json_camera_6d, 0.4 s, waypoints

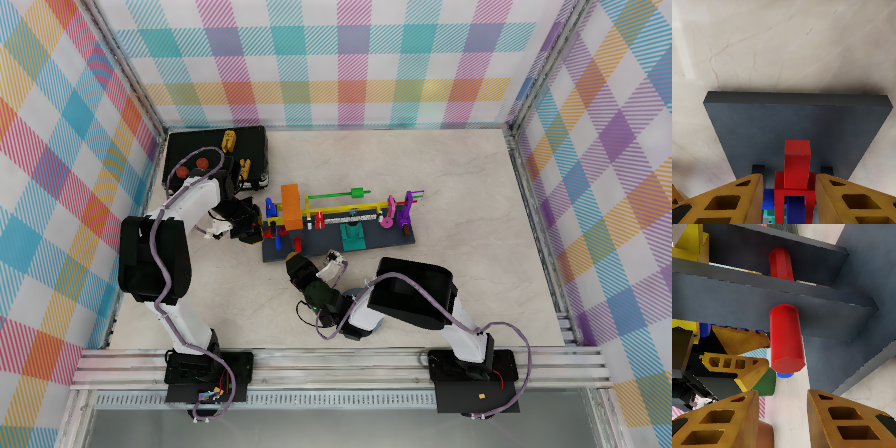R -105 87 975, -51 -65 56, 30 48 82, 24. L -199 21 1016, 37 44 82, -15 -84 52, 26. Camera 960, -1 -50 -87
{"right": {"position": [-0.105, 0.087, 0.975], "rotation": [0.806, -0.590, 0.055, 0.297, 0.481, 0.825], "gripper": 0.024}, "left": {"position": [-0.199, 0.021, 1.016], "rotation": [-0.917, 0.313, 0.248, -0.146, -0.840, 0.523], "gripper": 0.026}}

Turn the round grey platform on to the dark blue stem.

{"right": {"position": [-0.090, 0.095, 0.969], "rotation": [0.760, -0.648, 0.041, 0.377, 0.492, 0.784], "gripper": 0.024}, "left": {"position": [-0.210, 0.002, 0.987], "rotation": [-0.915, 0.304, 0.266, -0.137, -0.853, 0.504], "gripper": 0.026}}
